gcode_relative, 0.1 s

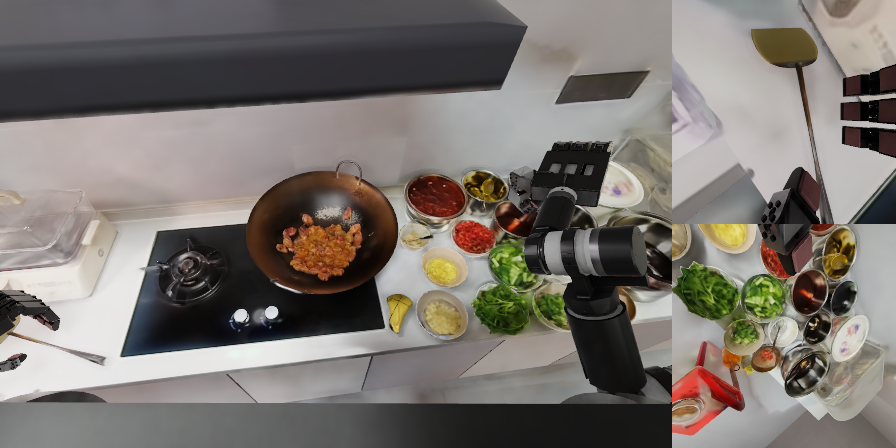R 625 -500 379, 77 12 -63, 13 -99 -3, 117, tips -37 85 166, 69 210 227, 65 238 202, 65 257 170. L 372 795 93, 3 -83 -56, -84 -32 43, 80, tips -25 -97 160, -6 -181 188, -12 -202 162, -13 -221 132. Base. Camera 112 -1 937, 62 0 -79, 0 -100 0

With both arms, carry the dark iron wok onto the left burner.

T2 G91 G1 X3.5 Y-7.6 Z3.9 A1.3 B1.1 C-1.8 S79.7
